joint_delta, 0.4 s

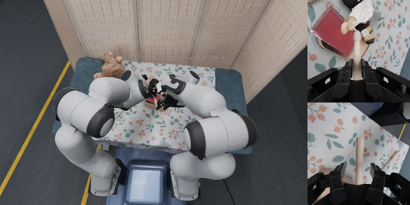R joints 9 -9 2 -150 40 128 97, 366 -84 184, -18 48 -86, -30 81 51, 50. L joints -24 4 -6 -141 -57 159 -42, 464 -25 167, 17 -44 -88, 28 -84 47, 15. Camera -153 -41 1196, 48 1 -88, 4 -100 1

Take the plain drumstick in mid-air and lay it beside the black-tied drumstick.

R479470483536451444495500 L504481534446682489430485
